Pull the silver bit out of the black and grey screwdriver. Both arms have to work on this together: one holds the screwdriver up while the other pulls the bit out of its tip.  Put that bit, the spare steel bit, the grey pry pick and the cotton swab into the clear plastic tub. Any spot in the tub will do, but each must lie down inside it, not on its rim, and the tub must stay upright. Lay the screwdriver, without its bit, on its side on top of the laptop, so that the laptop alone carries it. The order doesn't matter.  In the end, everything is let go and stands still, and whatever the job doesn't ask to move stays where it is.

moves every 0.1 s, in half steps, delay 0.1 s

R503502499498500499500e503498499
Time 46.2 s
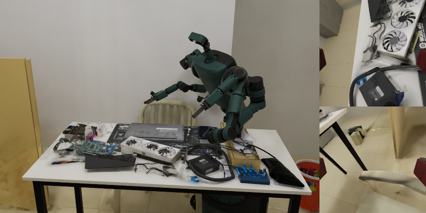C520 R475694796414538467478531593086e608682836 L539640599427563474504542591086e573652577

R507502492490502498500e510492497
R516506485482504496500e521482495
R527512480476504491500e531472492
R536514477466506488500e539462491
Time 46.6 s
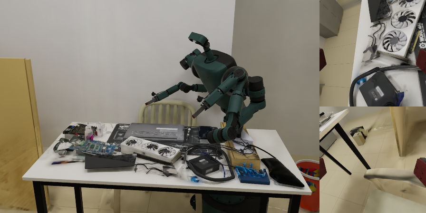C520 R479696793415538464482543589086e612678836 L539640599427563474504542591086e573652577

R545516476458510487500e548448490
R551514476454514485500e552438487
R558512481449518481500e553428483
R564510487444520478500e554418481
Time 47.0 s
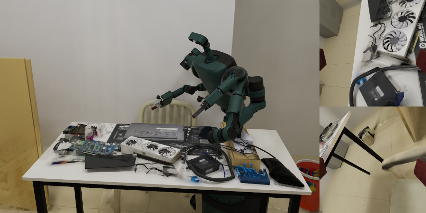C520 R490699788415535460497573569086e623664833 L539640599427563474504542591086e573652577

R563506495442526479500e551410478
R566502507438534477500e546402474
R568498518438536477500e541392470
R567492531439542480500e533388467
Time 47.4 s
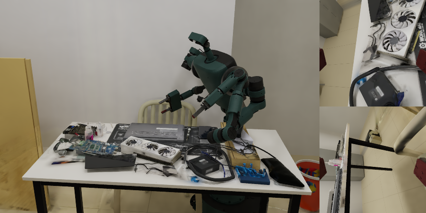C520 R503700788413532463521593531086e632646829 L539640599427563474504542591086e573652577

R570488541444546484500e524384462
R571484556444550484500e513382458
R572480565447552487500e504386455
R572476571454554492500e494392453
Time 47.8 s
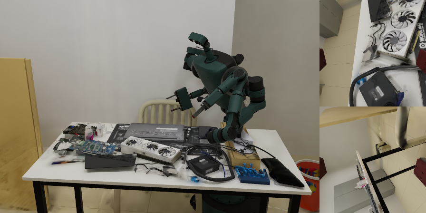C520 R518696798407531481534591478086e636622821 L539640599427563474504542591086e573652577

R574470576462554494500e486396452
R574464578468554499500e477404451
R574460576473552503500e474416450
R571454573478548507500e468422452
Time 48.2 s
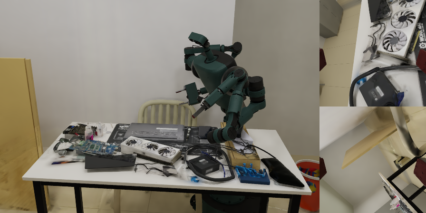C520 R537688816406532514517577438086e632598810 L539640599427563474504542591086e573652577

R569450568484544509500e466432453
R565450560488540509500e465440457
R557450548493534508500e467450462
R548454539497528509500e469460467
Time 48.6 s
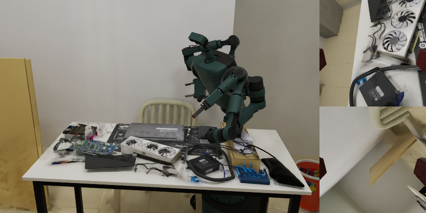C520 R551677829412529539492570429086e625585801 L539640599427563474504542591086e573652577

R538462531499520508500e477474475
R527472520500514506500e483480481
R515484512499508504500e490490488
R504494506e497496497
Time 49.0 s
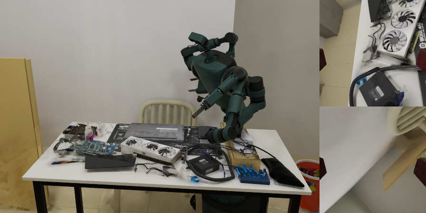C520 R557671833416526548481568429086e621579797 L539640599427563474504542591086e573652577

hold
hold
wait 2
R505500498e498498499
R519496490500498494500e491484507
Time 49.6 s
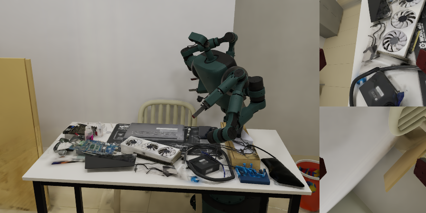C520 R557671833416526548480568429086e619577797 L539640599427563474504542591086e573652577

R535492479498496487500e482462521
R554484469495494483500e471448532
R571472462491492478500e455434541
R583456458491492471500e438420548
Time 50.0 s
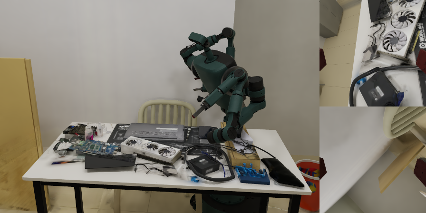C520 R568667827418538544491567426086e612568803 L539640599427563474504542591086e573652577

R595436456490494464500e419416552
R598412453487498459500e398412552
R593386455487498453500e376416553
R579360459489502449500e360426551
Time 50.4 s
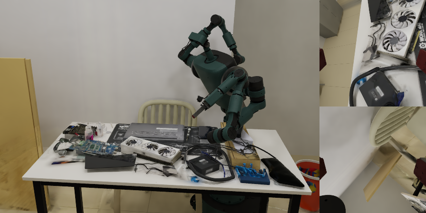C520 R589649817433564537513560421086e591551814 L539640599427563474504542591086e573652577

R555338465489506447500e347442553
R525324471488510445500e335458550
R491318478492512442500e325478547
R457322484494514440500e329498544
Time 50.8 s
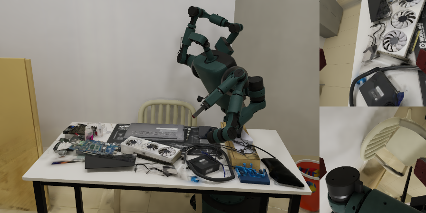C520 R595611810467588535529545416086e558542824 L539640599427563474504542591086e573652577

R426334492496516441500e336518542
R402358500497516444500e351534541
R390386504500516449500e369544537
R383412511500514453500e388550534
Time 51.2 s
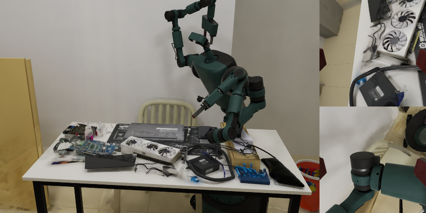C520 R576580810510593535534530411086e527546833 L539640599427563474504542591086e573652577

R390436515502512458500e406552530
R407456515502512467500e428546523
R432474511502508477500e451536516
R461488507501504485500e475520510
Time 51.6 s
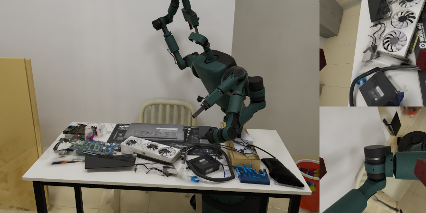C520 R556570813535587535534523409086e510555838 L539640599427563474504542591086e573652577

R486496503e490508505
hold
hold
hold
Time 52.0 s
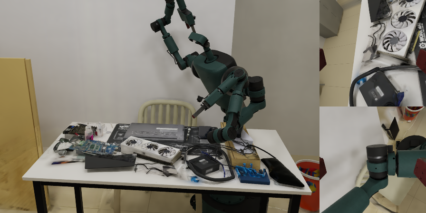C520 R554569813538586535534522409086e508557839 L539640599427563474504542591086e573652577

hold
L494500511497506497500e497496501
L477504539491522490500e488488504
L459512577481540482500e477480511
L453522611474558473500e467466516
L456538637470570466500e459456519
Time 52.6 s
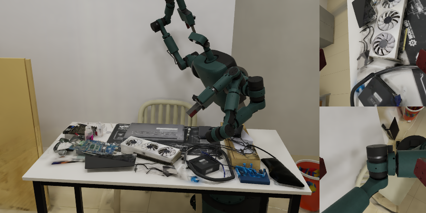C520 R554569813538586535534522409086e508557839 L532643614430570486535551578086e568648579

L470554653470578459500e454450526
L490568656472580456500e453444530
L511578651477578453500e453440534
L530584634480570450500e457438537
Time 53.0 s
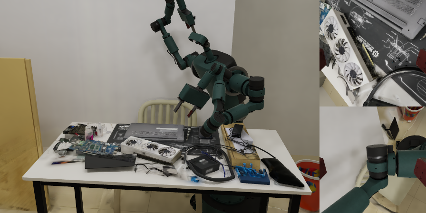C520 R554569813538586535534522409086e508557839 L529658648455589506586541529086e559636585

L542584613486560452500e460438539
L545576593490550456500e467444537
L540566572495538462500e472450537
L532552552496526469500e478458530
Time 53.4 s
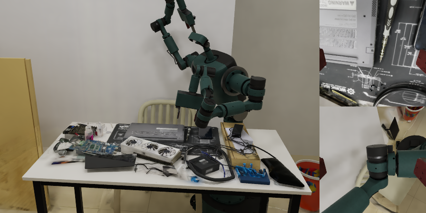C520 R554569813538586535534522409086e508557839 L538675669491599509599510489086e552625592

L523536536497516478500e485470524
L512520519500508489500e493484514
L504506506e499494504
hold
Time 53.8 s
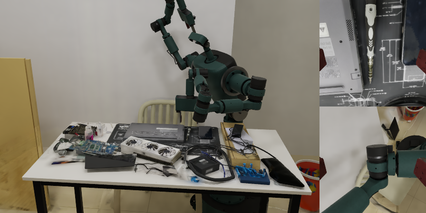C520 R554569813538586535534522409086e508557839 L541679674501600509598500482086e549620596

hold
hold
hold
L500512500500500500460
L500524500500500500460
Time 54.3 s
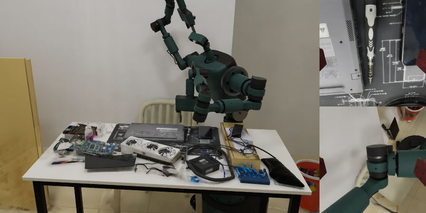C520 R554569813538586535534522409086e508557839 L541680674501600508598501482071e549621596

L499526502500500500460
L501528503501500498465
L502526501500500500479
L502526501500500500493
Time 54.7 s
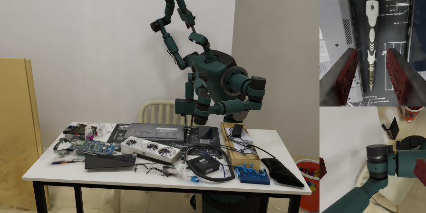C520 R554569813538586535534522409086e508557839 L541686674501600508598500482021e550624596

L500528500
L500528500
L502530501
L502534501
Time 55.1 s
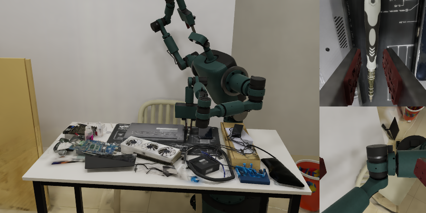C520 R554569813538586535534522409086e508557839 L541692674501600509598500482019e550628596

L500532500
L500530500
L499518502
L502506501
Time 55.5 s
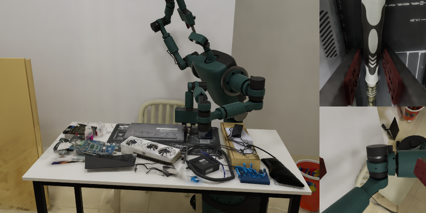C520 R554569813538586535534522409086e508557839 L541698674502600508598500482019e551631596

L502500501
hold
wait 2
L500500500500500500480
L500500500500500500480
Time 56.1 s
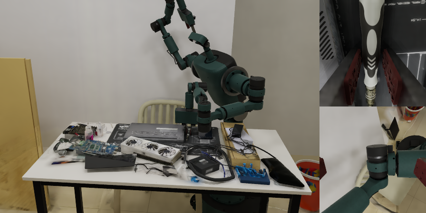C520 R554569813538586535534522409086e508557839 L541698674501600508598500482017e551632596

L500500500500500500486
L500500500500500500486
L500500500500500500486
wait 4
R495512485499508502460 L500474500
R489524472499516502460 L500446500
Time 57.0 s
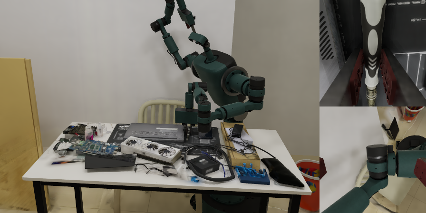C520 R554570812538586534532522408071e507558839 L542696674502600509598499482014e550630596

R479542452499530504460 L487446500500484500490
R473556435498540506467 L477456500500470500490
R467568422498548506479 L462472499500450500490
R464576412498554506492 L449488499500430500490
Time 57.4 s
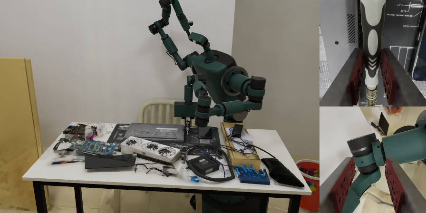C520 R548582798543588521503521402023e503561841 L537687674500600509600499506014e550625596

R461578409496554505500 L446494497500426500490
R461578409496554505500 L448494498500428500490
R461578409498554506500 L447494500499428502490
R460578411498554506500 L445494499497426501490
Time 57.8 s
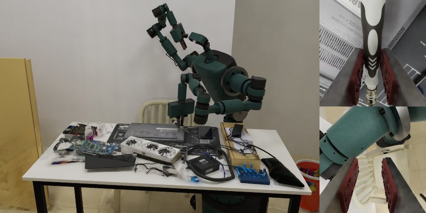C520 R540599778543590500462519409021e500565844 L525686674495600507580499560014e548622599

R462578412498554506500 L448494498500426500490
R461578409498554506500 L448494498500428500490
R460578411497554508500 L447494500500428500490
R461578409495554507500 L445494499500426500490
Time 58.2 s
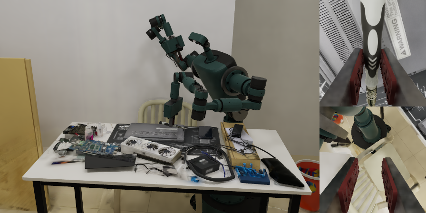C520 R532614761537592483431515430021e498567843 L515684673493600504541499591014e546619603

R460578411496552505500 L448494498500428500490
R460578411498552506500 L448494498500428500490
R460580411497554508500 L447494500500426500490
R458578410497554508500 L447494500500426500490
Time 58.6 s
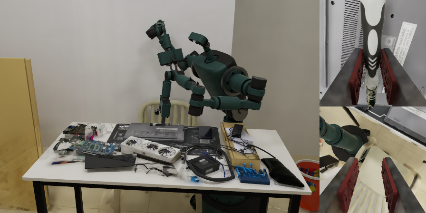C520 R522633738520592467405510469021e499563834 L501683673492600499477499597014e543616611

R460578411498552506500 L449494500500428500490
R460578411497552508500 L447494500498428499490
R462580412497554508500 L456494499498438499490
R462580412500554506500 L461494501500446500490
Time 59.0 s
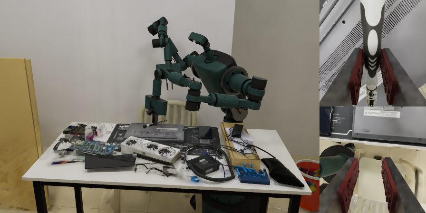C520 R513650719501592460401506511021e506557814 L490682672494600494430500571014e541614620

R461580413500550506500 L475496499500464500490
R461578413499550508500 L487498500500482500490
R470564431500542506500 L494500500500492500490
R477552447498532506500
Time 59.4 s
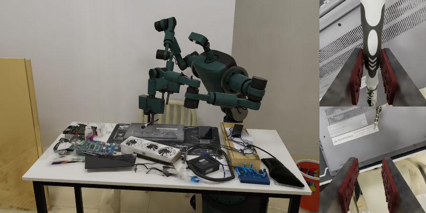C520 R506666701482591463411501547021e518555788 L487681673496600493418500557014e540613624

R484534467499520504500
R494518483501510503500
R495510490500506500500
R495508492500504500500
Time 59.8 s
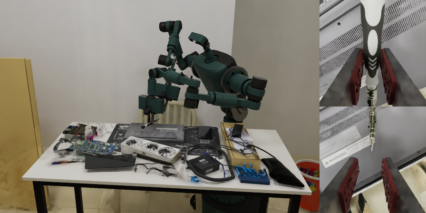C520 R503671696477591465417500556021e524557778 L487682673496600493418500557014e540613625

R498504495
hold
hold
hold
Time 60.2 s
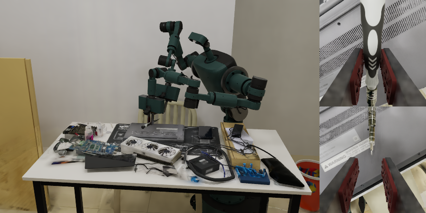C520 R502671695476591465418500557021e524559775 L487682673496600493418500557014e540613625

R494522493
R490544488
R490548486
R490544486
R491534488
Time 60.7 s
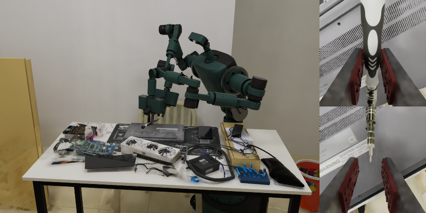C520 R500680692476591465418500557021e523563771 L487682673496600493418500557014e540613625

R495524492
R497512497
hold
hold
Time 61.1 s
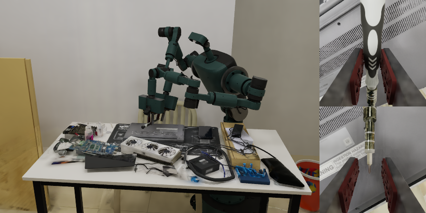C520 R499684691476591465418500558021e522566768 L487682673496600493418500557014e540613625

hold
R500500500500500500479
R500500500500500500479
R500500500500500500493
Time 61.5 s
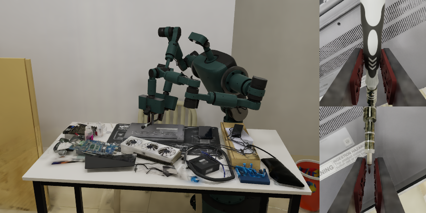C520 R499684691476591465418500557002e522566768 L487682673496600493418500557014e540613625

hold
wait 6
R504500506
R509502512
R510502514
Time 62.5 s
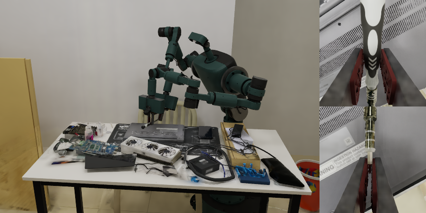C520 R500684692476591465418501557002e522565769 L487682673496600493418501557014e540613625

R511500517
R502498524
R491498531499502502498
R447494530496504505498
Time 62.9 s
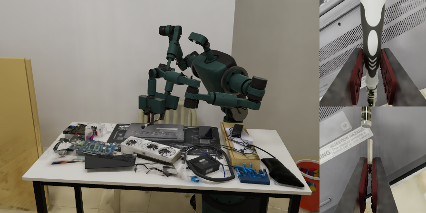C520 R501685698476591466418500558002e521563771 L487682673496600493418501557014e540613625

R409490528493504506498
R388488527493506506498
R380490524494506504498
R374492514491508507498
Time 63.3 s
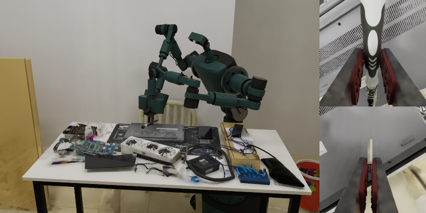C520 R478682703470588462420499560002e513564777 L487682673496600493418501557014e540613625

R375494503488510509498
R376498491488512510498
R378504483488512510498
R375502480488510510498
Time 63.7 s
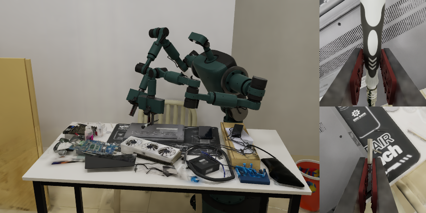C520 R451681702460581458425498566002e501571781 L487682673496600493418501557014e540613625

R377504476488510510498
R375504476487512512498
R377504476487512512498
R381506476488510510498 L500512500
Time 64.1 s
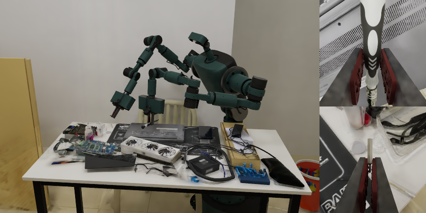C520 R423681696449573454431498572002e491585780 L487682673496600493418501557014e540614625

R380502478488510510498 L500522500
R404506484490510509498 L502526501
R426506486493508506498 L500526500
R455506490495504502498 L500526500
